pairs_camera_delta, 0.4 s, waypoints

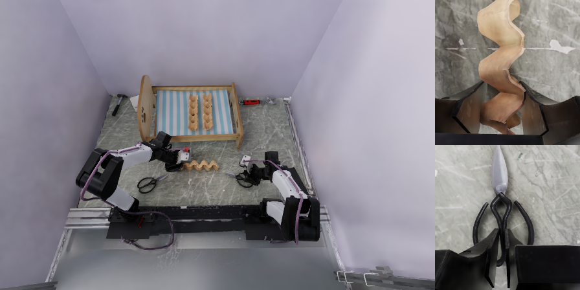R 142 170 1014, -68 14 72, 38 -77 51, 9. L -190 107 1027, 62 37 70, 0 88 -47, 43. Camera 974, 6 -51 -86

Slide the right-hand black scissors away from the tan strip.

R: position x=+9 y=+14 z=-1 rotation rx=+0.9 ry=-0.7 rz=-0.1 grip=-3 | L: position x=-2 y=+5 z=+2 rotation rx=-0.2 ry=-0.2 rz=+0.0 grip=-3
